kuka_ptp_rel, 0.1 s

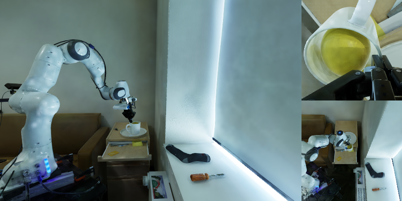R joints 15 23 -12 -119 2 155 -5, 648 33 517, 23 -3 -97, -12 99 -6, 6. Camera -210 -839 844, 79 60 -13, 61 -79 -1

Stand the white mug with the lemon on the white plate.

PTP_REL {A1 0.86, A2 3.10, A3 0.58, A4 4.92, A5 -0.30, A6 -1.93, A7 0.31}
GRIP(0.1)
